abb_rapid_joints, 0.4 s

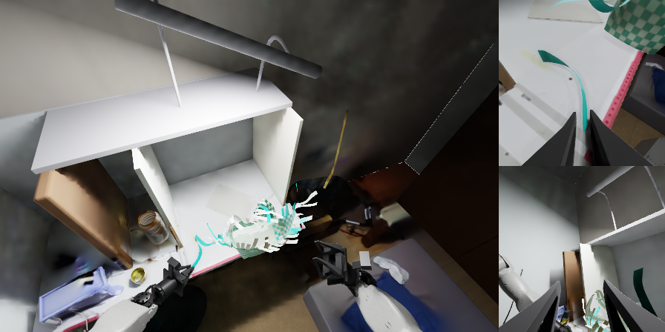R joints 11 -25 17 81 -66 33 82, 399 -139 314, 28 74 62, 96 -27 -11, 49. L joints 1 43 -45 -64 45 -19 19, 453 295 14, 70 -54 -48, -55 -83 13, 16. Torso joints -60. Base. Camera 155 61 958, 67 -1 -74, -2 -100 0
T_ROB_R: MoveAbsJ [11.3,-24.7,17.2,81.2,-66.1,33.1,82.1], vmax, fine, tool0;
T_ROB_R: g_MoveTo 49.1;
T_ROB_L: MoveAbsJ [0.6,43.1,-45.4,-64.4,44.7,-18.8,18.7], vmax, fine, tool0;
T_ROB_L: g_MoveTo 16.1;
Set_torso [-60.3];
Set_base [0.0,0.0,0.0];

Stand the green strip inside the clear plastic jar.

T_ROB_R: g_MoveTo 49.3;
T_ROB_L: MoveAbsJ [0.6,43.1,-45.5,-64.4,44.7,-18.7,18.9], vmax, fine, tool0;
T_ROB_L: g_MoveTo 0.0;
